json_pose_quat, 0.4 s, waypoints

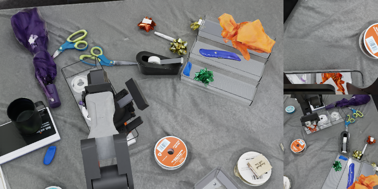R 472 -5 41, 16 -45 -88, -94 -33 -1, 68. Camera -27 -23 1091, 50 -5 -86, -10 -100 0
{"arm": {"position": [0.472, -0.005, 0.041], "rotation": [0.141, 0.790, -0.561, 0.204], "gripper": 0.068}}

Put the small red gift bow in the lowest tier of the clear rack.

{"arm": {"position": [0.472, -0.011, 0.024], "rotation": [0.144, 0.794, -0.560, 0.191]}}
